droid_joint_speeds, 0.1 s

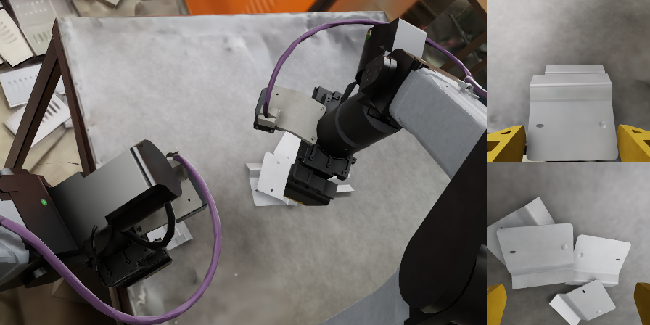R joints -25 97 59 -42 -1 -89, 294 -446 57, 16 -6 -98, 89 -43 17, 86. L joints -68 128 88 -7 1 1, 212 -218 47, 24 -63 -74, -93 -36 0, 59. Camera -5 1 714, 36 -45 -82, -18 -89 41

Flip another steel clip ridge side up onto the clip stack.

[0.00, 0.03, 0.01, 0.00, 0.01, 0.01, 0.06, 0.01, -0.01, -0.03, 0.05, 0.01, -0.04, 0.43]
